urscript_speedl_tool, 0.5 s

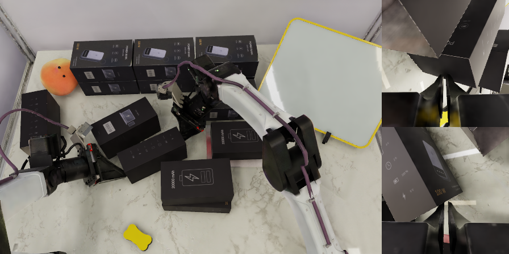R -40 791 390, -68 69 -24, 8 39 92, 4. L -203 789 279, 78 48 39, 54 -84 -5, 3. Camera 850, -2 89 47, 100 2 0

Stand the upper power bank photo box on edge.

speedl(in_tool([-0.004, 0.008, -0.016, 0.00, 0.02, 0.01]), a=5) # right
rq_move(243) # right
speedl(in_tool([0.005, -0.009, -0.016, 0.02, 0.01, 0.00]), a=5) # left
rq_move(246) # left
